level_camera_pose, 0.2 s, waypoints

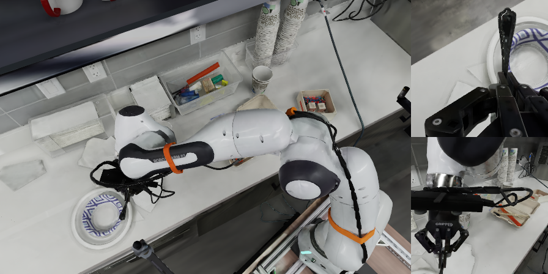R -257 961 263, -18 87 -46, -98 -14 12, 7. Camera 1119, 1 89 46, 100 -1 0
R436740316482587454402486512007

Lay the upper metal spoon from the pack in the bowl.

R426745312479586453403487518000
